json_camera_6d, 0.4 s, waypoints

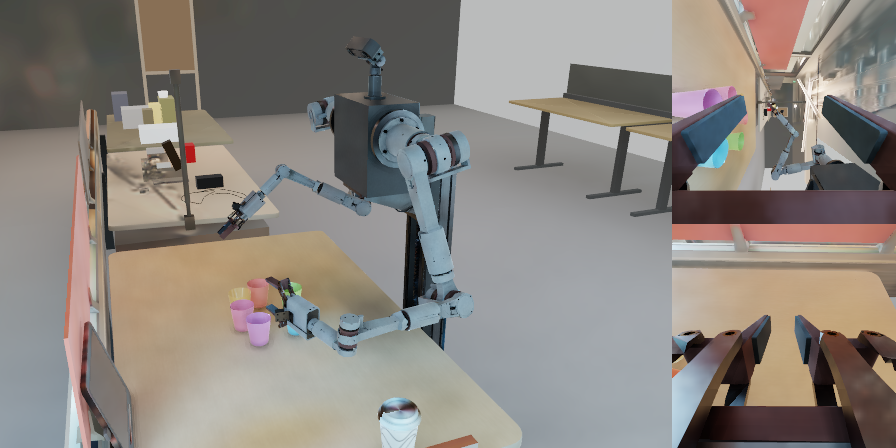R -413 34 2163, -70 72 -3, -37 -32 87, 28. L -182 184 1594, -66 -34 67, 3 -90 -42, 78. Base. Head 0 50. Camera 956, 0 -94 -34
{"right": {"position": [-0.413, 0.034, 2.163], "rotation": [-0.611, -0.619, -0.493, -0.374, -0.324, 0.869], "gripper": 0.028}, "left": {"position": [-0.182, 0.184, 1.594], "rotation": [-0.751, 0.258, -0.608, 0.033, -0.905, -0.425], "gripper": 0.078}, "base": [0.000, 0.000, 0.000], "head": [0.000, 0.873]}

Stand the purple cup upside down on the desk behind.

{"right": {"position": [-0.413, 0.033, 2.163], "rotation": [-0.615, -0.616, -0.493, -0.370, -0.327, 0.870], "gripper": 0.028}, "left": {"position": [-0.183, 0.184, 1.594], "rotation": [-0.752, 0.258, -0.606, 0.034, -0.904, -0.426], "gripper": 0.078}, "base": [0.020, 0.000, 0.000], "head": [0.000, 0.871]}
